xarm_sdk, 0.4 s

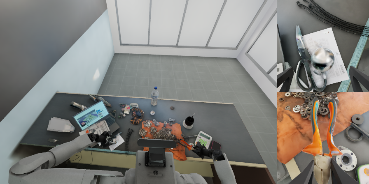R 326 -402 74, 41 58 -70, 82 -57 1, 25. L 368 364 90, 26 -58 -77, -91 -42 1, 88. Camera -67 67 1247, 67 4 -74, 5 -100 -1
right.set_servo_cartesian([325.7, -401.5, 73.5, 179.0, -45.4, 56.1])
right.set_gripper_position(235)
left.set_servo_cartesian([368.1, 364.2, 90.5, 179.5, -39.6, -65.0])
left.set_gripper_position(835)

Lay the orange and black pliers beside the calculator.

right.set_servo_cartesian([310.6, -444.7, 63.2, 180.0, -45.0, 51.1])
right.set_gripper_position(0)
left.set_servo_cartesian([367.5, 361.6, 91.1, 179.8, -39.8, -64.9])
left.set_gripper_position(847)
